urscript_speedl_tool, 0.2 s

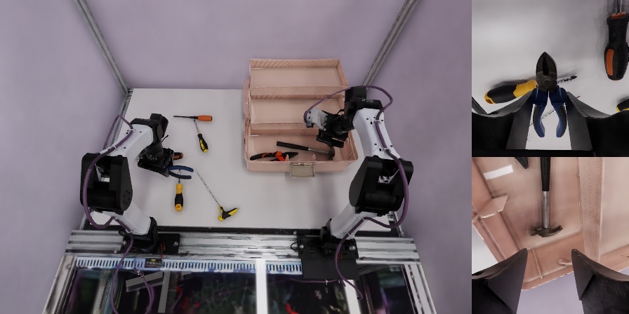R 336 777 560, -27 90 34, 20 -29 93, 58. L -274 864 474, -17 99 1, 19 2 98, 42. Camera 944, -1 85 52, 100 1 0

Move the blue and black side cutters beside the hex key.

speedl(in_tool([0.000, 0.000, 0.000, 0.00, 0.00, 0.00]), a=5) # right
rq_move(95) # right
speedl(in_tool([-0.103, 0.057, -0.008, -0.05, 0.01, 0.23]), a=5) # left
rq_move(255) # left
